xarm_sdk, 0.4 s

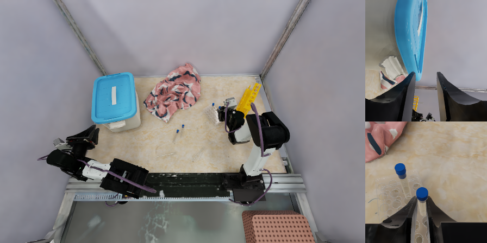R 410 -224 69, 94 27 -19, 27 -96 -2, 11. L 216 423 215, 100 5 -7, 7 -1 100, 28. Camera -108 -23 859, 48 3 -87, 0 -100 -3
right.set_servo_cartesian([409.5, -224.1, 68.7, -174.4, -78.8, 10.1])
right.set_gripper_position(103)
left.set_servo_cartesian([215.9, 422.6, 214.9, 94.0, -0.6, 92.6])
left.set_gripper_position(266)

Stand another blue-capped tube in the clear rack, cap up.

right.set_servo_cartesian([411.9, -223.1, 71.6, -173.8, -79.8, 9.6])
right.set_gripper_position(0)
left.set_servo_cartesian([215.9, 422.5, 215.0, 94.0, -0.6, 92.5])
left.set_gripper_position(274)
